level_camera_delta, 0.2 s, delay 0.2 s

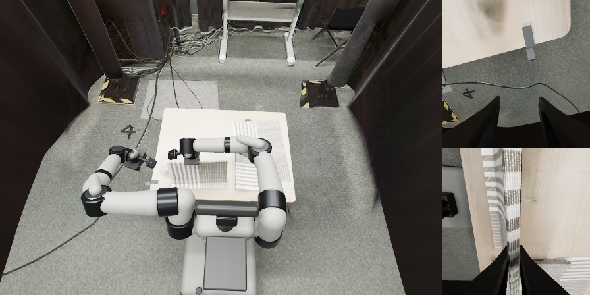R -112 1104 509, 1 100 2, -4 -2 100, 12. L -391 1161 511, 0 100 0, -30 0 -95, 46. Camera 1299, 2 88 47, 100 -2 0

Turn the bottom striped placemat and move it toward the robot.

R499538532500504501488 L500500500500500500501
